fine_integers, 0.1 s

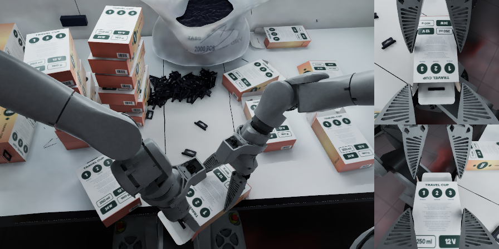R 340 -108 58, -29 47 -84, 85 52 0, 117. L 288 -21 73, 13 -20 -97, -86 -51 -1, 113. Camera 16 -10 804, 61 -5 -79, -8 -100 0
33994,-10786,5838,-12815,-22739,-3781,11715,28779,-2133,7307,26178,-15005,3170,11348

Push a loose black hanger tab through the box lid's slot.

34187,-10695,5924,-12770,-22826,-3800,11395,29189,-2943,7406,25521,-14436,4557,11978
